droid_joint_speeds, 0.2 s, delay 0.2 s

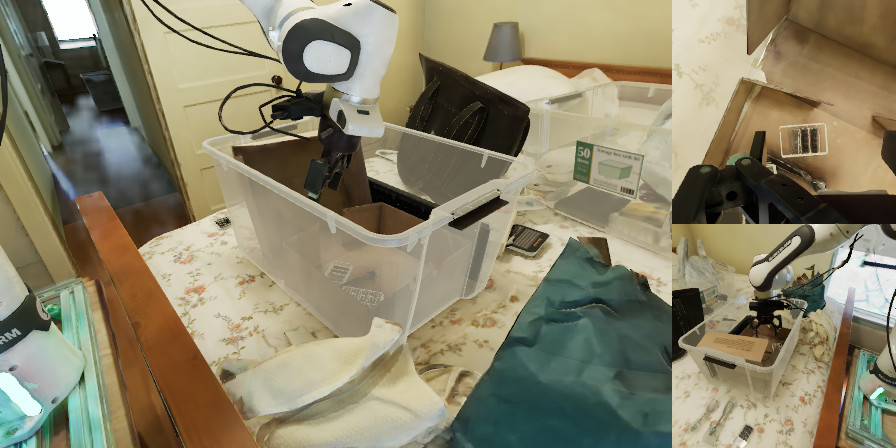R joints 11 20 -11 -119 21 123 45, 529 56 190, -20 24 -95, 84 54 -4, 83. Camera 189 -557 538, 44 74 -51, 84 -54 -5

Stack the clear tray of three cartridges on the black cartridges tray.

[-0.14, 0.33, 0.08, 0.10, 0.11, 0.12, -0.28, 0.05]
